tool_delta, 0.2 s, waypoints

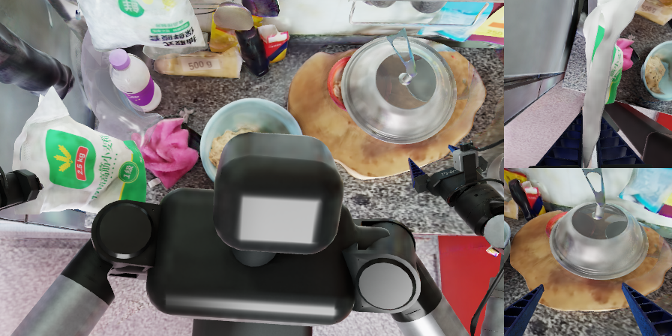R 432 972 234, -26 56 79, 95 0 31, 103. L -414 781 124, 5 95 32, 95 -15 28, 15. Camera 1203, 0 98 20, 100 0 0

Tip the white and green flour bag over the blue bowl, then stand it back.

L496522497487500498485
